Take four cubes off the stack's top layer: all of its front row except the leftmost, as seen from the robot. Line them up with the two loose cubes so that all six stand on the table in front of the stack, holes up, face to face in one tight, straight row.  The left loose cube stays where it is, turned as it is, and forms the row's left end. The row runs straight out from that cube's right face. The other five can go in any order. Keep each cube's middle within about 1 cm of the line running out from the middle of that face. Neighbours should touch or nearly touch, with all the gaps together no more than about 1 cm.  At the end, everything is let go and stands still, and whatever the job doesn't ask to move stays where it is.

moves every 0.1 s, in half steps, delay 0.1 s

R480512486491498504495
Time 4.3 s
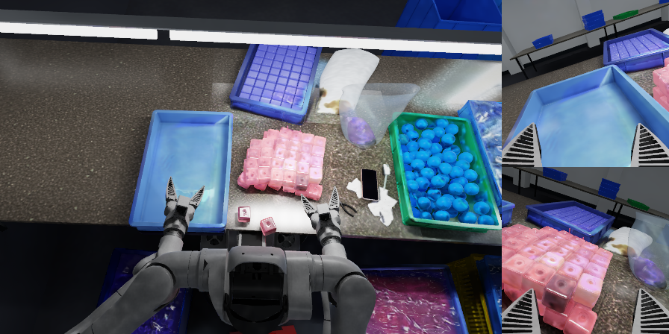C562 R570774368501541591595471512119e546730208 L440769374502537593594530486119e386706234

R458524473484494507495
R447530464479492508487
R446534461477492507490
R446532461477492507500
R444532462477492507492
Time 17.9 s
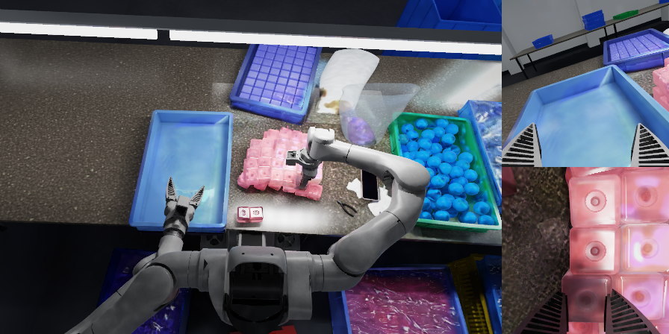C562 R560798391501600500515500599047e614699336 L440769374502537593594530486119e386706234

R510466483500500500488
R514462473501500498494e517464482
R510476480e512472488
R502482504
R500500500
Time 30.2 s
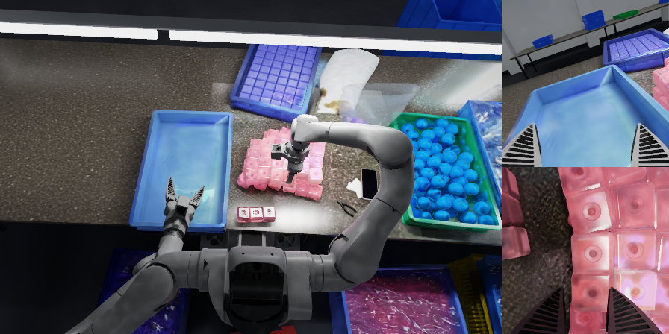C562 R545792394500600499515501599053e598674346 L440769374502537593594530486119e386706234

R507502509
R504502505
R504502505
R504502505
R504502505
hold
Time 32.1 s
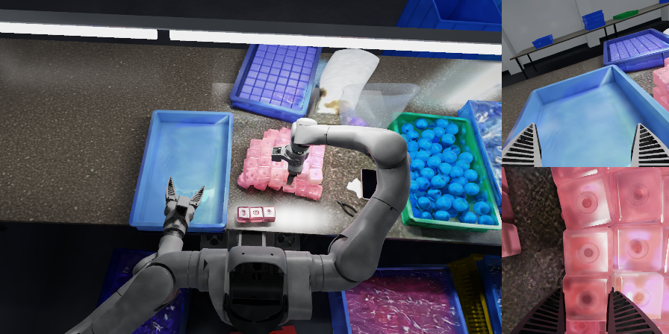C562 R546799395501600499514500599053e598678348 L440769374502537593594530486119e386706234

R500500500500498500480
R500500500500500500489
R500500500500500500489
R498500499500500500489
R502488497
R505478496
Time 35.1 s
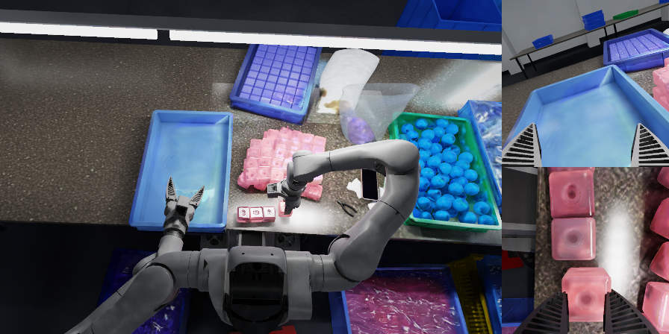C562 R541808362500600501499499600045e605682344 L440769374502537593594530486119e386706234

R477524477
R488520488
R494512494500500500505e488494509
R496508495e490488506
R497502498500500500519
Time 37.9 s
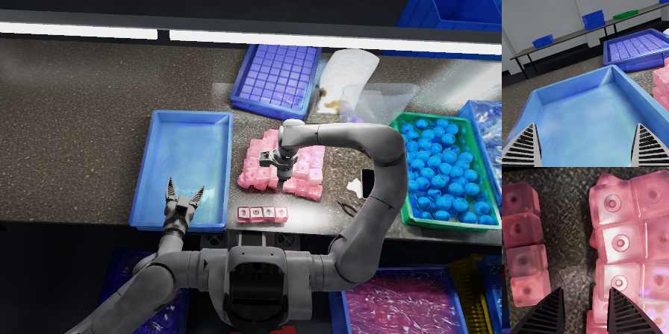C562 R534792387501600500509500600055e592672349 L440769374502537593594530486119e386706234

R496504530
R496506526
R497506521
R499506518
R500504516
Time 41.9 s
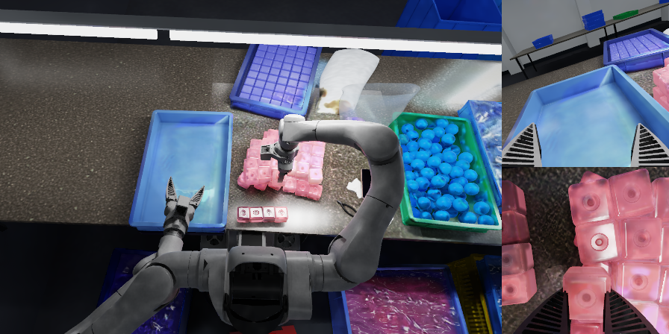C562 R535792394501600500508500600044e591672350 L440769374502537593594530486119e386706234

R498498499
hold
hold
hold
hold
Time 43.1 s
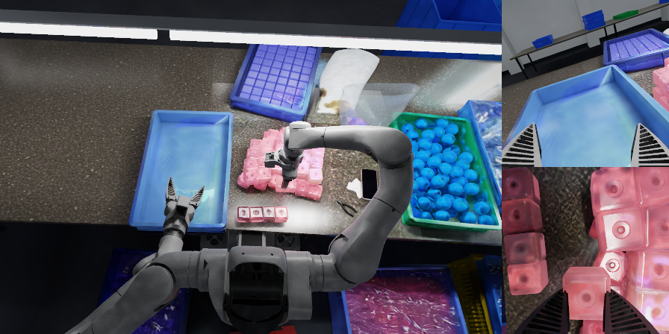C562 R540792385501600500505500600044e598672346 L440769374502537593594530486119e386706234

R535502444500496500490
R539504442500494500490
R537502445
R532508449502496501490
R534518446502494501490
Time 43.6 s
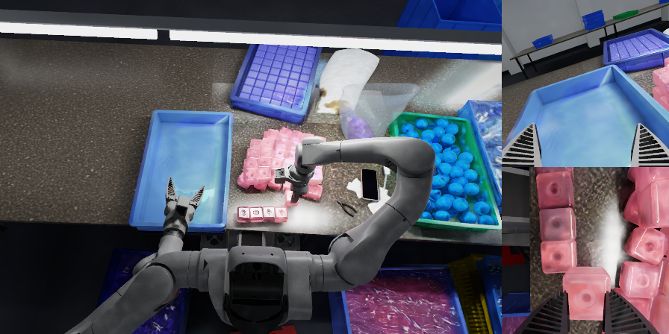C562 R548794370500600499501501600044e609672338 L440769374502537593594530486119e386706234

R530518450502494501490
R512536465
R502556478
R501554475
R495548476
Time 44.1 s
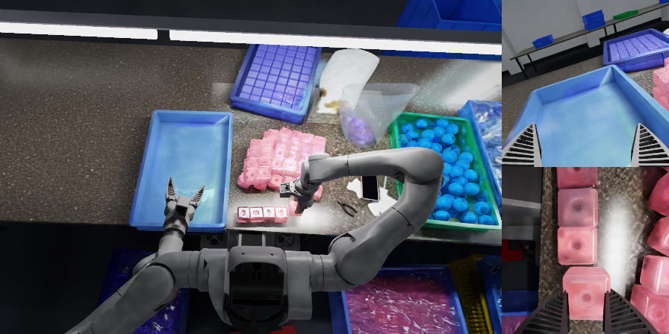C562 R552803362500600502498498600044e614677334 L440769374502537593594530486119e386706234

R491548483
R490538489
R489524491
R490514497500500500506
R494508499
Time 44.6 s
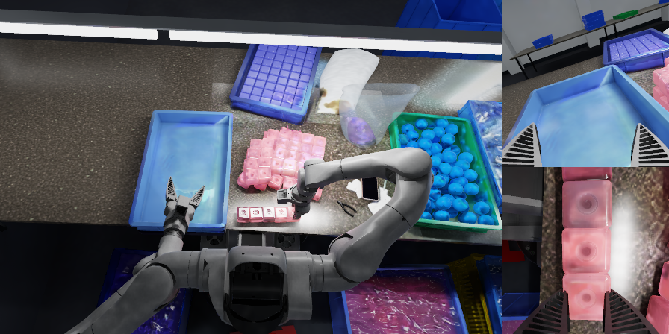C562 R550811359500600501498499600044e613682337 L440769374502537593594530486119e386706234

R498504496498500499520
R499502497497502501520
R499472497499502502513
R500442500
R501452503
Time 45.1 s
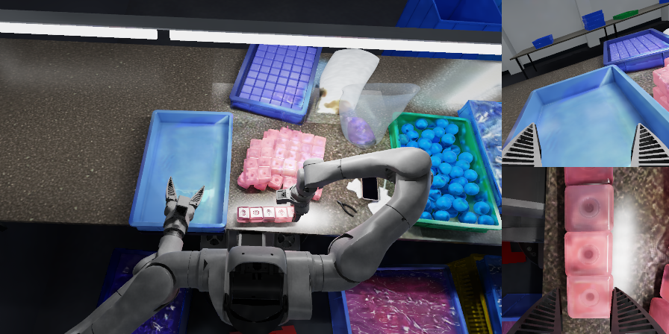C562 R550807358500600500498500600063e612681337 L440769374502537593594530486119e386706234

R500480507
R500496500
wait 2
R483476520498498499500
R469456540
R462456556
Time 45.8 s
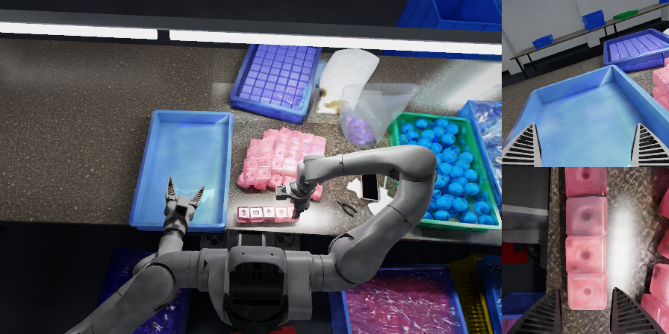C562 R547801362500600500498500600063e610677338 L440769374502537593594530486119e386706234

R461462554501498498500
R464468548
R460476551
R456482555500498500500
R458488552
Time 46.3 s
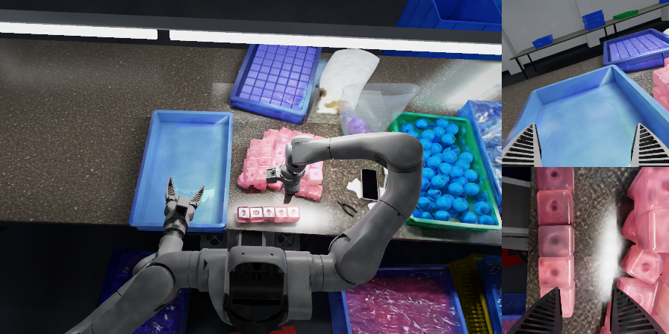C562 R537793375501600500497500600063e600672345 L440769374502537593594530486119e386706234

R458496554500496500495
R454500558500496500495
R456502555
R459504550
R463506543
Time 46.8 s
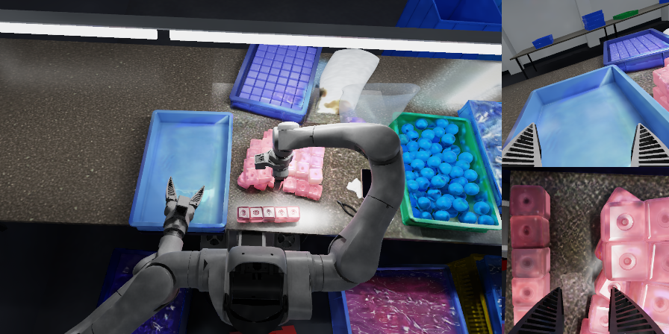C562 R528791387501600500496500600058e590672351 L440769374502537593594530486119e386706234

R469506537
R474504531
R478504524
R483504520500496500500e484516507
R485504517
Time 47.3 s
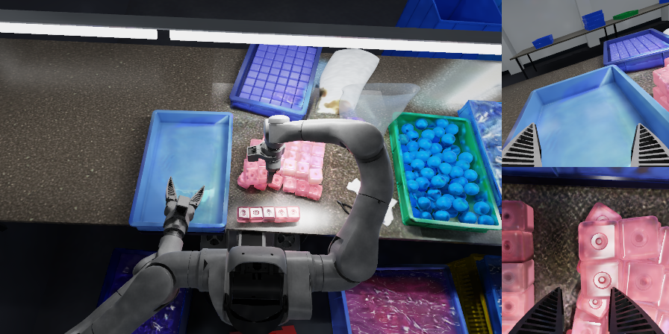C562 R522792395501600500495500600058e582674354 L440769374502537593594530486119e386706234

R488504512
R490504513
R490502513
R491502511
R492502509
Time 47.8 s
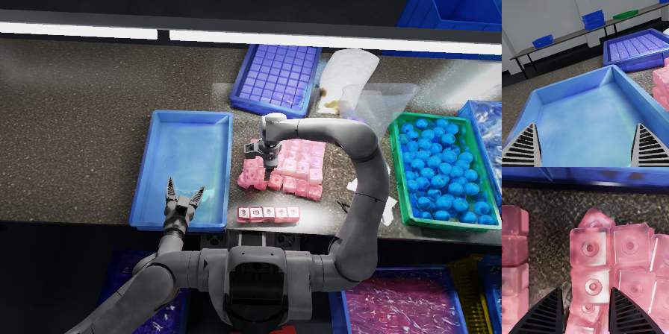C562 R519792398501600499495501600058e579676355 L440769374502537593594530486119e386706234

R491504511
R493504508
R497502505
hold
hold
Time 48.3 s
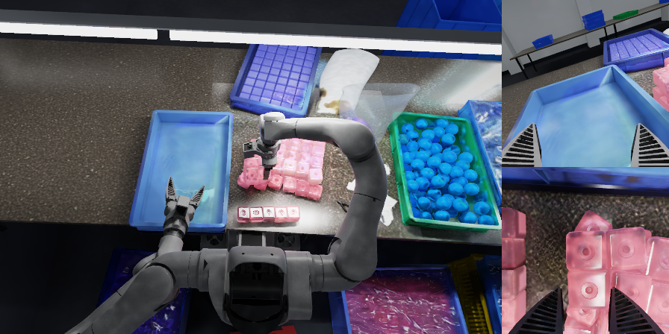C562 R519792399501600499494501600058e578676355 L440769374502537593594530486119e386706234

hold
hold
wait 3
R502512497500496500500
R501524494502494501500
R504526493
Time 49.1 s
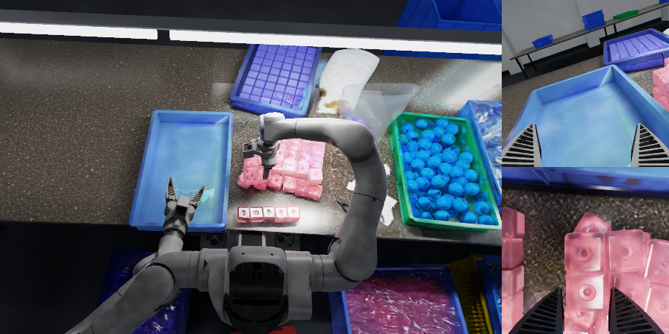C562 R518794399500600500492500600058e578677356 L440769374502537593594530486119e386706234

R506522494
R505520499
R505520499
R505514503499500497492
R503508507499500497492
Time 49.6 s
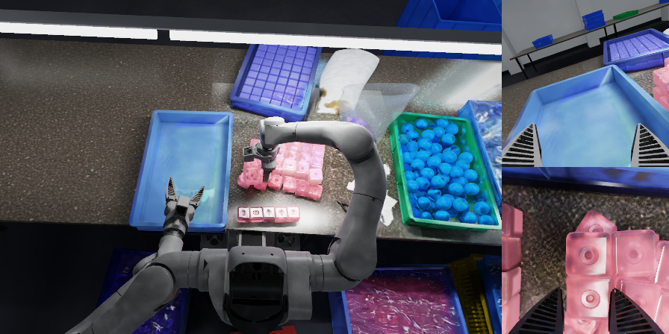C562 R518798399500600500491500600054e578680356 L440769374502537593594530486119e386706234

R502504504500500500480
R504502500500500500484
R505502499500500500490
R504502500500500500491
R504502500500500500491
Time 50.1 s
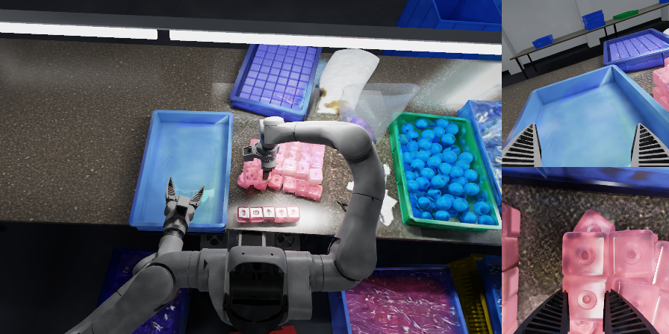C562 R518798399500600500491500600044e578680356 L440769374502537593594530486119e386706234

R507490500
R509480496
R515464486
R521452477
R512464484
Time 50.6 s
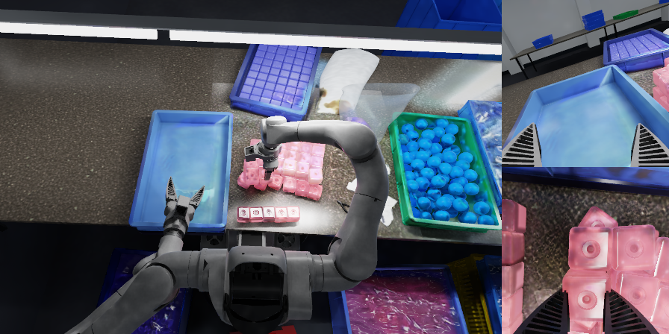C562 R521793396501600500490500600044e580677355 L440769374502537593594530486119e386706234

R502482497e507498497
R496494500e502506501
hold
hold
hold
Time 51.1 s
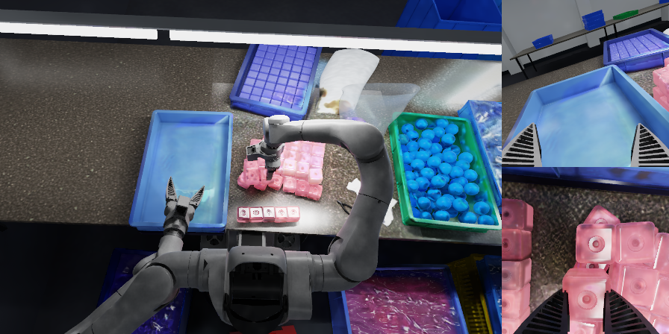C562 R521791396500600500491500600044e584675353 L440769374502537593594530486119e386706234

hold
R521498484
R542500469500502500490
R557498462
R562498458498504499490
R556498461
R556498461500506500490e559502468
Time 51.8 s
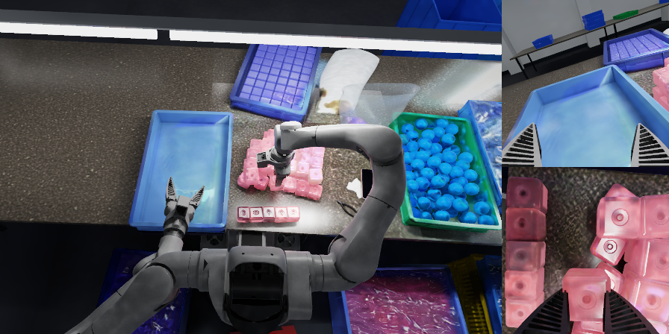C562 R532792388501600500492500600044e594674349 L440769374502537593594530486119e386706234

R558498458e565506462
R557498462
R557498462502504501490
R559496463
R557496467
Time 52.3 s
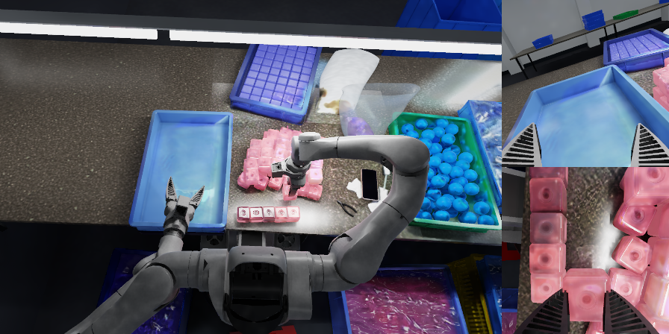C562 R546792377501600499495501600044e607674340 L440769374502537593594530486119e386706234

R555494466502502501490
R553494462501504503490
R549494464
R545508464
R541522462502502501490
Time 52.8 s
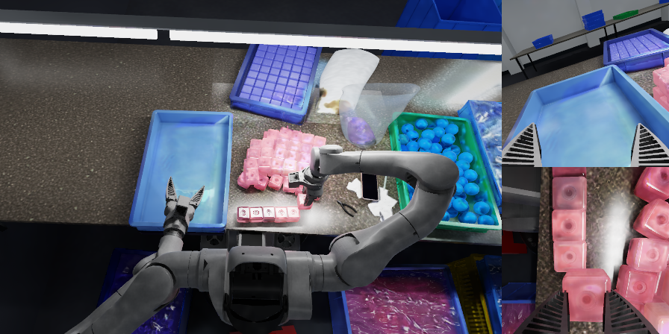C562 R561793366501600499497501600043e620675326 L440769374502537593594530486119e386706234

R531522467
R509538482e515534483
R492556490e502544508
R491560480
R491554480
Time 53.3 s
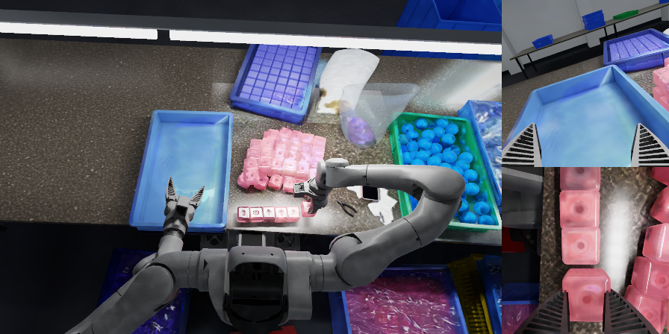C562 R565804361500600501497499600043e624682321 L440769374502537593594530486119e386706234

R489550487
R489538487
R491524488
R494514494498502499506
R496510495
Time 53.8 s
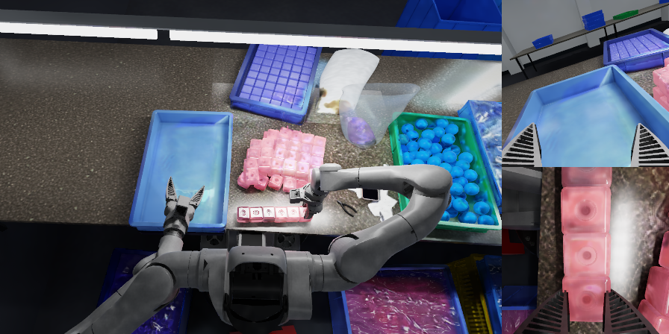C562 R563811360500600501498499600043e623686324 L440769374502537593594530486119e386706234

R498506496499500502521
R499502495499500502520
R499470497500500500513
R499440502
R498408503
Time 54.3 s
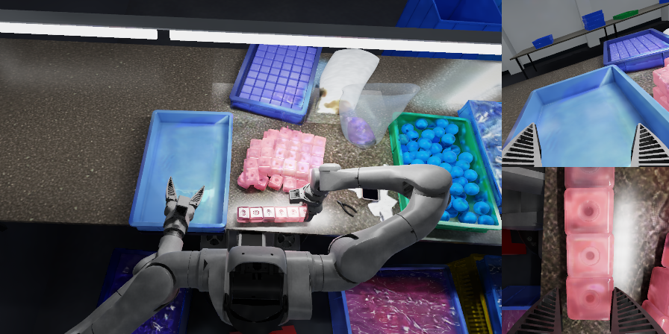C562 R563809359501600500498500600062e623685324 L440769374502537593594530486119e386706234

R500390504
R500402507
R500422507
R499458502
R500486500
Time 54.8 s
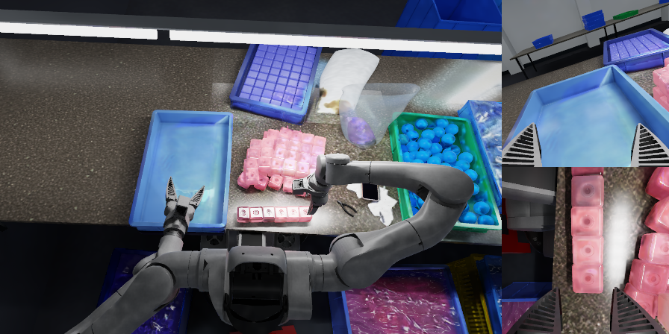C562 R563787360501600501498499600063e624675319 L440769374502537593594530486119e386706234

hold
hold
hold
hold
hold
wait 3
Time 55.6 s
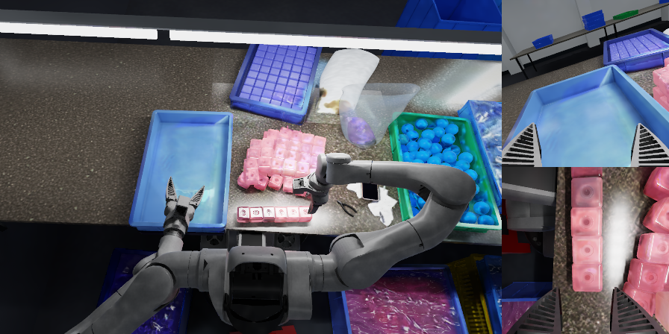C562 R563787359500600500498500600063e624675319 L440769374502537593594530486119e386706234

hold
hold
hold
hold
hold
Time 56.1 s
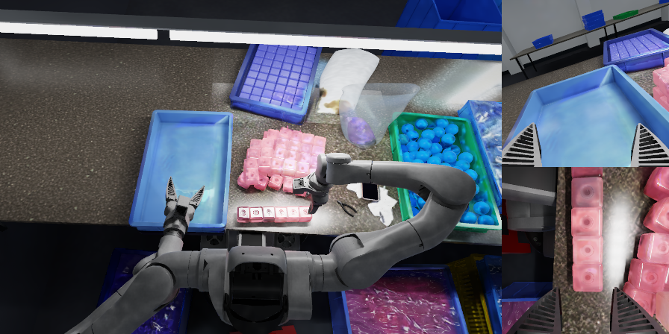C562 R563787359500600500498500600063e624675319 L440769374502537593594530486119e386706234

hold
hold
hold
hold
hold
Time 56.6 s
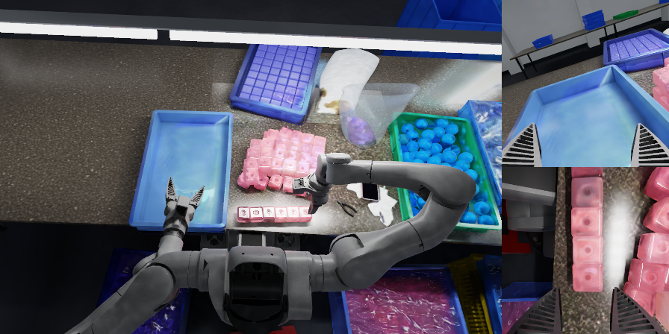C562 R563787359500600500498500600063e624675319 L440769374502537593594530486119e386706234

done
